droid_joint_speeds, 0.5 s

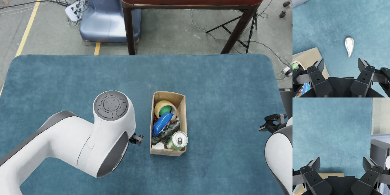R joints -9 -33 -13 -150 -8 118 31, 340 -394 291, -1 -1 -100, -100 3 1, 85. L joints -2 -12 -27 -148 -6 136 133, 378 45 188, 0 2 -100, 38 92 2, 70. Camera 247 -31 863, 39 0 -92, 1 -100 0

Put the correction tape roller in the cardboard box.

[0.00, 0.00, 0.00, 0.00, 0.00, 0.00, 0.00, 0.00, 0.11, 0.24, -0.01, -0.13, 0.11, 0.35, 0.00, 0.17]
